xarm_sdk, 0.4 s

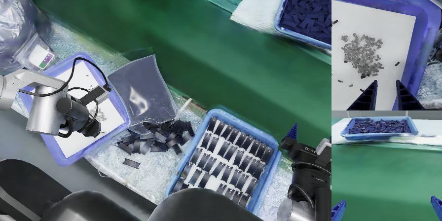R 538 -213 113, 95 16 -27, 17 -99 1, 103. L 212 372 65, 21 -2 -98, -17 -99 -2, 26. Camera 122 44 898, 29 18 -94, 53 -85 0
right.set_servo_cartesian([537.9, -213.3, 113.1, 178.2, -74.1, 11.6])
right.set_gripper_position(850)
left.set_servo_cartesian([212.1, 371.8, 65.4, -179.1, -12.4, -10.0])
left.set_gripper_position(211)

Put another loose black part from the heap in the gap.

left.set_servo_cartesian([235.6, 259.5, 66.6, -179.5, -14.9, -2.6])
left.set_gripper_position(206)
